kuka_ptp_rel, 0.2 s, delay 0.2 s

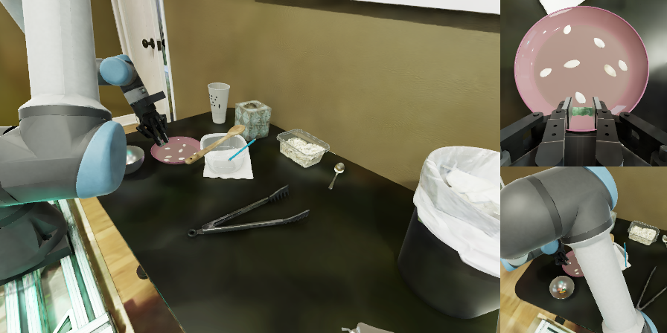R joints -296 -126 -111 -52 69 133, 413 341 39, 20 -42 -88, -91 -42 0, 24. Camera 117 -469 501, 56 60 -57, 76 -65 7

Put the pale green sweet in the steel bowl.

PTP_REL {A1 0.25, A2 6.85, A3 -7.02, A4 5.44, A5 4.32, A6 -5.41}
GRIP(0.3)
